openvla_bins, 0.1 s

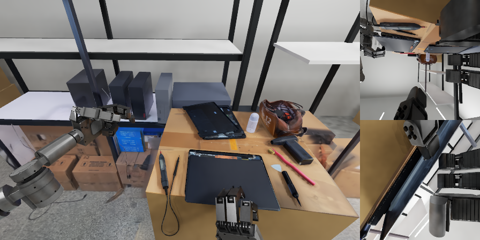R 155 232 525, 11 -58 81, -1 81 59, 10, tips -61 -80 124, -59 -93 117, -36 -110 118, -6 -90 64. L -201 -6 607, 97 -2 -23, 23 -7 97, 53, tips -57 80 130, -65 137 125, -45 167 130, -11 105 33. Base. Camera 534, 0 -81 -58

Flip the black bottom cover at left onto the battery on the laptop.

128 129 128 128 128 128 52 128 130 130 127 125 131 127 125 131 128 128 128 128 128 128 128 128 128 111 128 128 128 128 128 128 128 128 128 128 128 128 128 128 128
